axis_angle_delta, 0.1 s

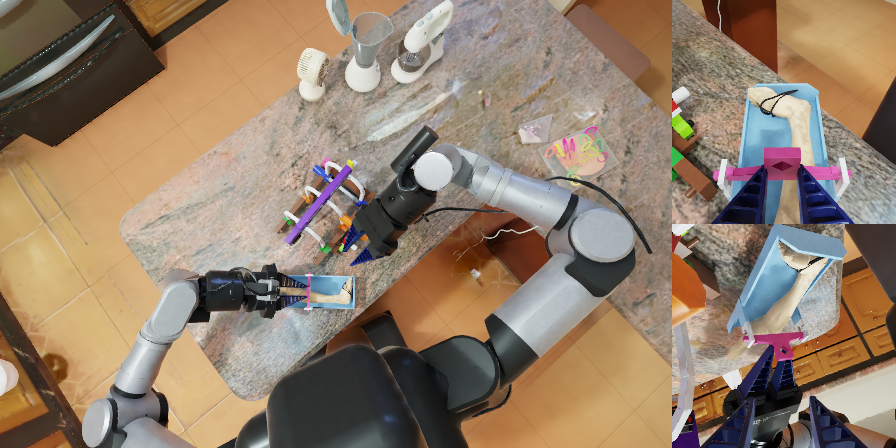R 263 -140 183, -24 68 -69, -95 -3 30, 36. L 238 -7 103, -41 -81 -43, -89 45 1, 21. Camera 223 -84 960, 15 -7 -99, -43 -90 0

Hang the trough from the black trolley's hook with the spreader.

right position: 0.0 0.0 0.0; rotation: -0.32 0.76 -0.57 0.1; gripper: 3.6
left position: 1.3 2.1 1.4; rotation: -0.03 -0.07 1.00 6.1; gripper: 0.0
